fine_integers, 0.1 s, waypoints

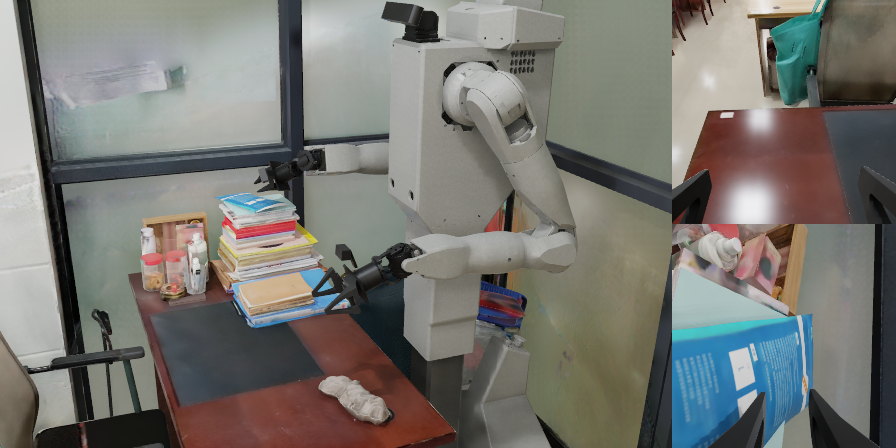R 402 -529 327, 66 -56 -50, 16 -55 82, 26. L 448 253 281, 93 0 -36, 0 -100 -1, 89. Camera 917 1640 1004, -32 -88 -34, -94 34 0
40243,-52946,32695,20966,5848,7045,2640,44781,25323,28074,-25803,163,-17791,8911

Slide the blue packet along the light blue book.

40550,-54930,32232,20562,6545,5779,1479,44775,25323,28067,-25812,163,-17779,8911
